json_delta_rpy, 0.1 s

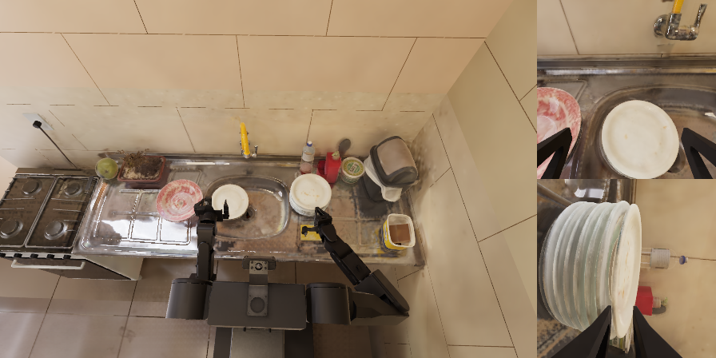R 434 -242 114, 94 25 -23, 22 5 97, 19. L 441 226 173, 93 -1 -37, -1 -100 -1, 99. Camera -90 -38 1305, 50 2 -87, 2 -100 -1

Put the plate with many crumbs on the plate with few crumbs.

{"right": {"position": {"x": 1.5, "y": 0.0, "z": 0.0}}}
